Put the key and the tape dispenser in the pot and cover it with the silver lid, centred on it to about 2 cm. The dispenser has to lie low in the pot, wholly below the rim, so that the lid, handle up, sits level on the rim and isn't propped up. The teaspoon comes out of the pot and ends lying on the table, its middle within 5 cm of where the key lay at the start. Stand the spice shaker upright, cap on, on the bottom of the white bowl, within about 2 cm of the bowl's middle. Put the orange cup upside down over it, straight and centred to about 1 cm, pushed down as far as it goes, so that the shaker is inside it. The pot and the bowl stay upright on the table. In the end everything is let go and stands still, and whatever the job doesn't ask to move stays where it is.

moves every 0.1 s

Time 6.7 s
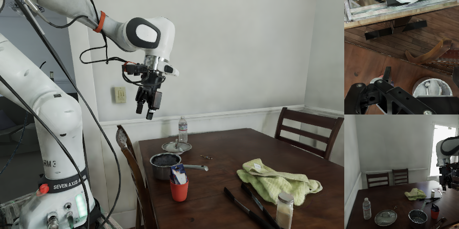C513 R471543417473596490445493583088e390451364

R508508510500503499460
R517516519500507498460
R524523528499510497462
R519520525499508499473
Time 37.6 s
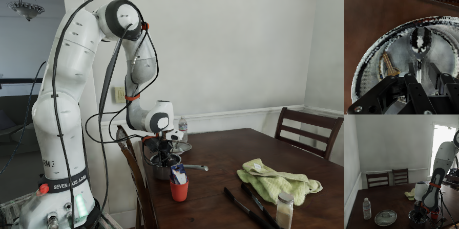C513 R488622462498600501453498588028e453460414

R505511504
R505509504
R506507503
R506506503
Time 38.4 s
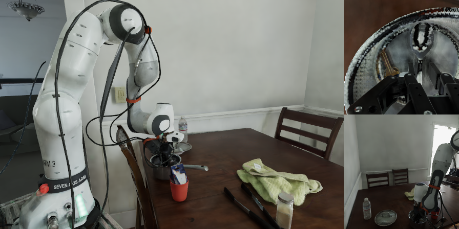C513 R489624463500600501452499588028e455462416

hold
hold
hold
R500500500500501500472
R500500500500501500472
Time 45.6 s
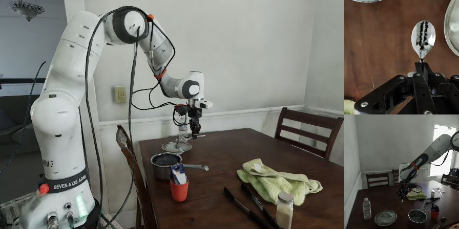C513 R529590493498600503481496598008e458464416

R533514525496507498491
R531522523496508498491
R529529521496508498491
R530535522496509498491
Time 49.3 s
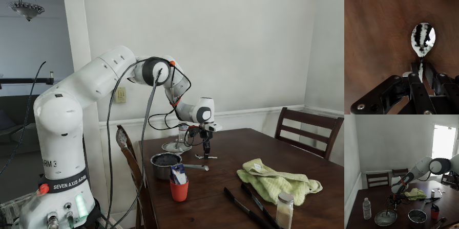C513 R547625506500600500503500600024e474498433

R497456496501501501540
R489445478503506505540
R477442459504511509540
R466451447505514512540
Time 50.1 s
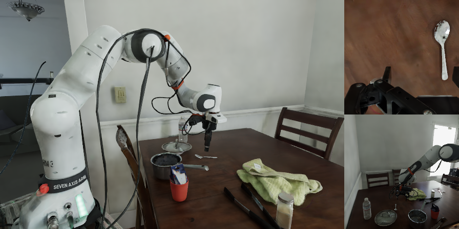C513 R544605489491599507523495597088e470477419

R464479464505509509500
R464476461506510509500
R470479469506507507500
R471478466506508507500
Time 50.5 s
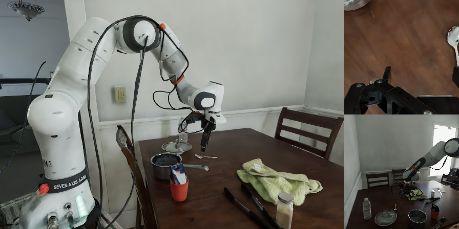C513 R538601479485598512533494594088e467470413

R469477465506509508500
R467475461507510508500
R471479469505507507500
R470478467505508507500
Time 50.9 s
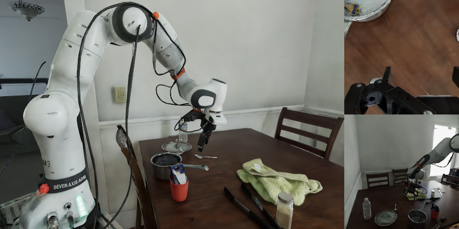C513 R535596470482597518543492590088e463464407

R467477466506509508500
R464475462507510509500
R469478469506507508500
R469476467506507508500
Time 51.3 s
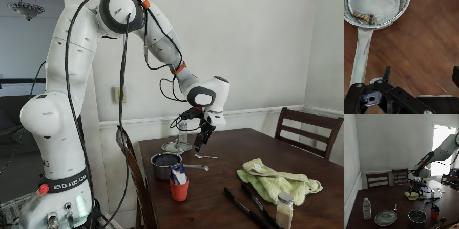C513 R531593461479595523552491585088e459459402

R467475467506509508500
R465474463507510509500
R470478471506507507500
R470478469506508507500
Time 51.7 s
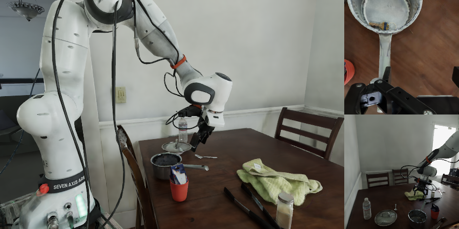C513 R526587450475592529562491578088e453454397

R469478467507510508500
R466477463508511509500
R471481471507508507500
R471483470507509507500
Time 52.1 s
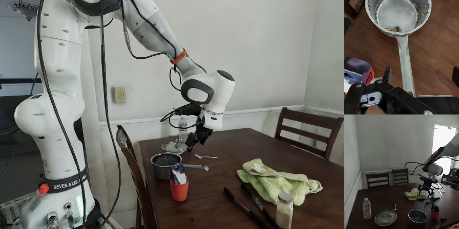C513 R522583440473589536570493571088e447451393

R469484469507510508500
R467485465508512509500
R467491461509513509500
R467496460510514508500
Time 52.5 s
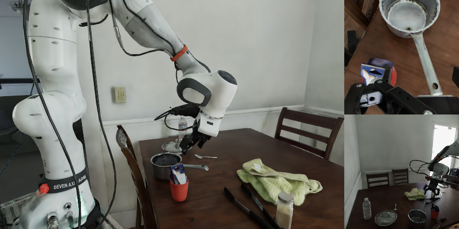C513 R516582428471586542579496561088e443449390

R468500464510513508500
R473499477508509506500
R477501485508508505500
R480501491507507504500
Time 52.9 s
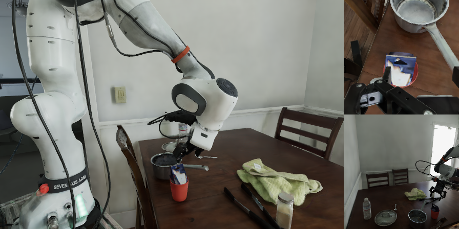C513 R511585418471582549585499553088e442449387

R482502492507506504500
R483502492507505503500
R485501494507505503500
R487501496507504503500
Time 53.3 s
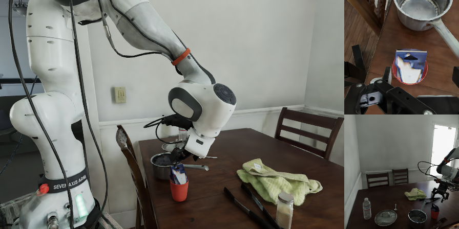C513 R508586414471581552588501548088e442449386

R488501498507504503500
R489501499506503502500
R490501499506503502500
R490501499506503502500
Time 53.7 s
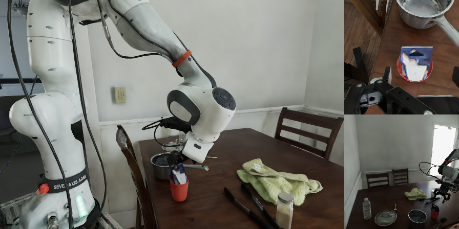C513 R507588411471580553589502546088e443449385

R491500501506503502500
R492498503506502501500
R493497505506501501500
R493496506506501501500
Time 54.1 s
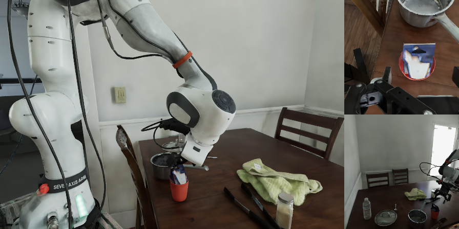C513 R507589410471579554589502545088e443449384

R493496507506501501500
R494496506506501500500
R495497504504501500500
R496498502
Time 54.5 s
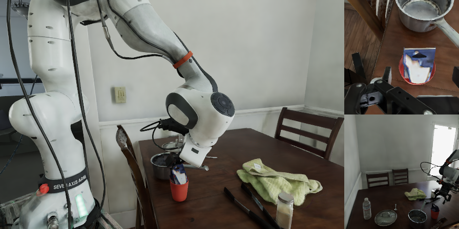C513 R506588411471577557590501544088e443449384

R497498501
R498498501
R499498501
R500498500
R500498500
R500498500
hold
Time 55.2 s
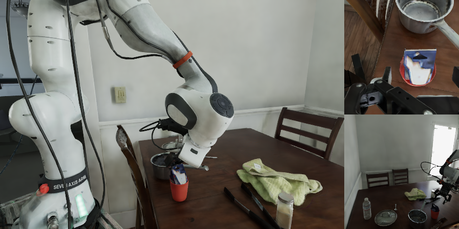C513 R505588412471576558590500544088e443449384

hold
hold
hold
hold
